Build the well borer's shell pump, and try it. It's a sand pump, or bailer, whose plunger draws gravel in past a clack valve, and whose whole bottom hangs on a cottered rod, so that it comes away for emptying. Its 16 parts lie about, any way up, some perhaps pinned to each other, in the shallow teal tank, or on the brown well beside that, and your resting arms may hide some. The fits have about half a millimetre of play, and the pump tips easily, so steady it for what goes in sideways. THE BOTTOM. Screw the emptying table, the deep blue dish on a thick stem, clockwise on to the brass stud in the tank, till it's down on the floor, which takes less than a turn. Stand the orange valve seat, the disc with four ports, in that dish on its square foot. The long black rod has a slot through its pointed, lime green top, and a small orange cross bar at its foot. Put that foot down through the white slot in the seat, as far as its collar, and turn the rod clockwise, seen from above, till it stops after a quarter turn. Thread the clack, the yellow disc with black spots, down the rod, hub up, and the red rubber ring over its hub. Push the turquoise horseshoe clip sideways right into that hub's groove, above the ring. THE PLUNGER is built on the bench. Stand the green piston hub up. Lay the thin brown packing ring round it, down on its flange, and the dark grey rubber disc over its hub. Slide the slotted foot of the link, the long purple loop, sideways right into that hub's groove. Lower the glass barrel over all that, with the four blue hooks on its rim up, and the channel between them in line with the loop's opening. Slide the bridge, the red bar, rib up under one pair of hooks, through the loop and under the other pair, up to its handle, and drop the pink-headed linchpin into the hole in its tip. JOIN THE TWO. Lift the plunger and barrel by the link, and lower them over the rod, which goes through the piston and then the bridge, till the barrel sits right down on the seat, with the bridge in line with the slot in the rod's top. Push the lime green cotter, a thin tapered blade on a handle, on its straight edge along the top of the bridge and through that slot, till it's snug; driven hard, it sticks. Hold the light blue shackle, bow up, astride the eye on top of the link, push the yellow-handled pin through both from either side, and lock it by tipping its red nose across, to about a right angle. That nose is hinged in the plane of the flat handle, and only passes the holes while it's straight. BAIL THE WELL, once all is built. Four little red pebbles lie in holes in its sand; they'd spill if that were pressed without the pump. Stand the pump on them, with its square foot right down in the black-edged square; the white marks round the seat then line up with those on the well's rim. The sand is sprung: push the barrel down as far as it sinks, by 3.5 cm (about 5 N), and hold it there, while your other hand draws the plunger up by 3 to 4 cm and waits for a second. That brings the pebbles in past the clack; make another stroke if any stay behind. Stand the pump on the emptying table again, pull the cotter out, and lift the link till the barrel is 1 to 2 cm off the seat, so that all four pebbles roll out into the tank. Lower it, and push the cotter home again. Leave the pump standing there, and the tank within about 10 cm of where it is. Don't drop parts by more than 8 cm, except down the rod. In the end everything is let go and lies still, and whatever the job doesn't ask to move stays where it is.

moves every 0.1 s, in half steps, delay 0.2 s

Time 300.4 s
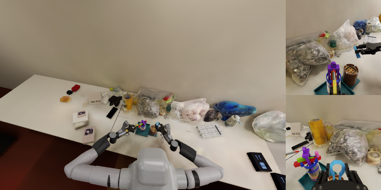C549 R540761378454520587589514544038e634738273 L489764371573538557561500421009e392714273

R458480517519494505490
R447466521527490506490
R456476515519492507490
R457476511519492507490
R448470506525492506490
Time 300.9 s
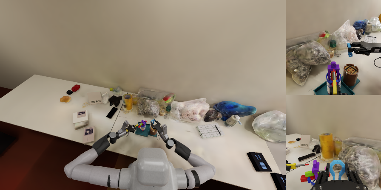C549 R528754382447499585585509553038e626748277 L488764371573538557561500421009e392714273

R454476505521492505490
R462486492513494504490
R471490484511496502490
R472494480508496501490
R479498483506498501490
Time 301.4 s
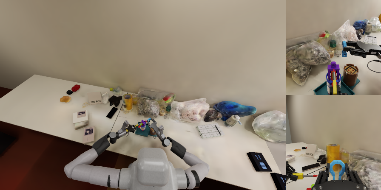C549 R518748381442483580581503559038e621754280 L489764371573538557561500421009e392714273

R484498486504498501490
R486500490502498502490
R489498492504498501490e491512491
R488498490
R491498491502500502490
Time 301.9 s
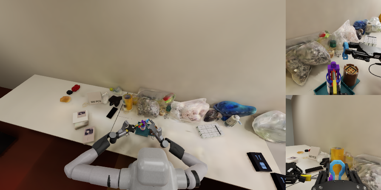C549 R514747378440479577579500561038e619755280 L488764371573538557561500421009e392714273

R491496491504498501490
R493498495
R498504498
hold
hold
